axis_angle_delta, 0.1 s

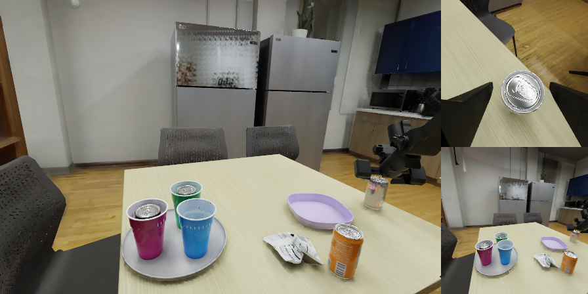R 427 -366 102, 53 -47 -70, -65 -76 1, 79. Camera 19 425 393, 88 -39 -26, -40 -92 3

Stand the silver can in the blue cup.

position: 0.0 0.0 0.0; rotation: -0.05 -0.74 -0.67 0.1; gripper: 4.8
